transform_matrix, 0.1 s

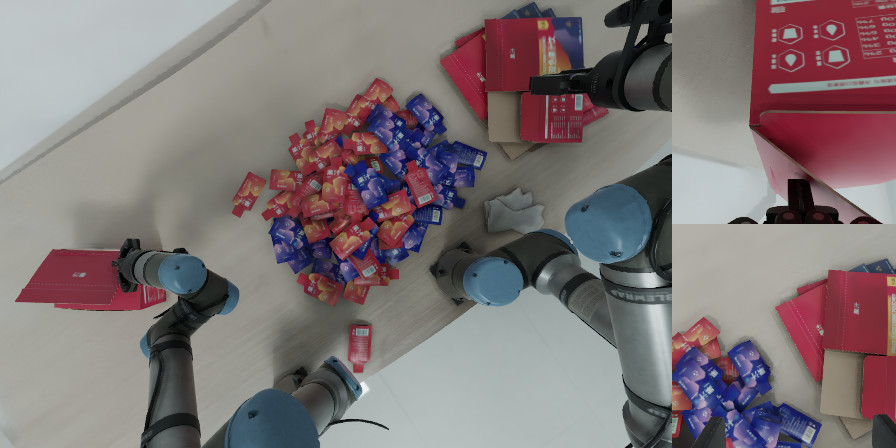R 294 -541 439, 40 -22 -89, -49 -87 0, 87. L 585 398 175, 50 63 -60, -78 62 1, 1. Camera 302 -66 999, 4 -3 -100, -60 -80 0
right matrix: 0.776 -0.491 0.396 0.294 -0.440 -0.871 -0.220 -0.541 0.453 -0.004 -0.892 0.439; gripper: 0.087
left matrix: -0.376 -0.782 0.497 0.585 -0.463 0.623 0.631 0.398 -0.803 0.007 -0.596 0.175; gripper: 0.001

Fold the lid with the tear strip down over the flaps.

right matrix: 0.776 -0.492 0.395 0.294 -0.440 -0.870 -0.220 -0.541 0.452 -0.004 -0.892 0.439; gripper: 0.088
left matrix: -0.392 -0.782 0.485 0.578 -0.484 0.623 0.615 0.413 -0.783 0.007 -0.622 0.170; gripper: 0.000
